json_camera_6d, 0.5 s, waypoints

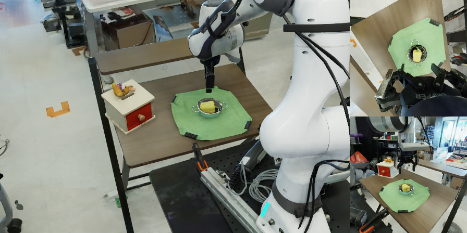R 127 -122 1465, 2 70 71, -2 71 -70, 89. Camera 1044, 0 -73 -68
{"arm": {"position": [0.127, -0.122, 1.465], "rotation": [1.000, 0.006, -0.028, -0.024, 0.710, -0.704], "gripper": 0.089}}

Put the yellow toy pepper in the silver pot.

{"arm": {"position": [0.130, -0.114, 1.451], "rotation": [1.000, 0.003, -0.011, -0.010, 0.681, -0.732], "gripper": 0.089}}
